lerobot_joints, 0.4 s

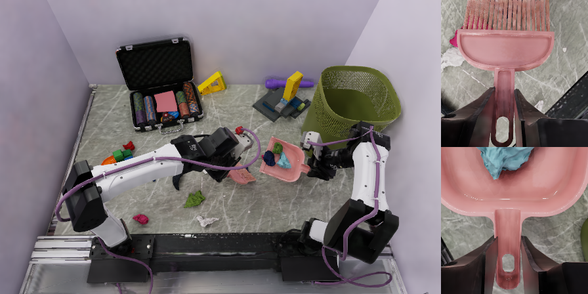R joints -24 71 62 -80 -38 -92, 205 -310 171, 26 57 -78, 92 -38 3, 26. L joints -60 92 78 -43 -4 -8, 199 -25 173, 34 -44 -83, -78 -63 1, 21. Camera -180 9 947, 52 -3 -85, -2 -100 3
{"right_j1.pos": -24.0, "right_j2.pos": 71.1, "right_j3.pos": 61.7, "right_j4.pos": -80.1, "right_j5.pos": -38.3, "right_j6.pos": -91.9, "right_grip.pos": 30, "left_j1.pos": -59.8, "left_j2.pos": 91.6, "left_j3.pos": 78.1, "left_j4.pos": -43.3, "left_j5.pos": -4.4, "left_j6.pos": -7.8, "left_grip.pos": 24}

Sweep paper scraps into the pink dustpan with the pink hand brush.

{"right_j1.pos": -23.1, "right_j2.pos": 74.4, "right_j3.pos": 75.3, "right_j4.pos": -83.5, "right_j5.pos": -43.4, "right_j6.pos": -78.0, "right_grip.pos": 0, "left_j1.pos": -65.0, "left_j2.pos": 101.4, "left_j3.pos": 89.4, "left_j4.pos": -48.5, "left_j5.pos": -15.0, "left_j6.pos": -23.4, "left_grip.pos": 0}
